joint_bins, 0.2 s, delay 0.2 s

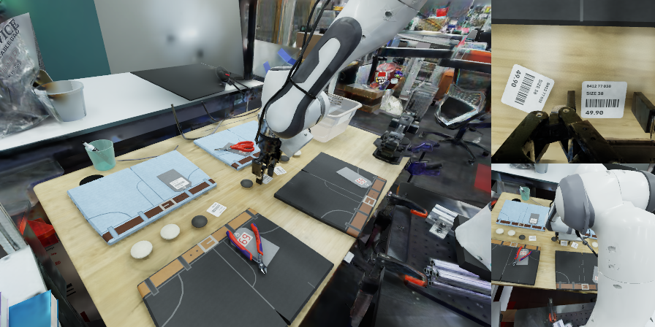R joints 16 36 -11 -120 18 156 -7, 568 32 9, 1 0 -100, 9 100 0, 59. Camera 308 608 481, 42 -71 -56, -83 -55 7

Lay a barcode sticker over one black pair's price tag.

129 128 127 129 127 127 129 44
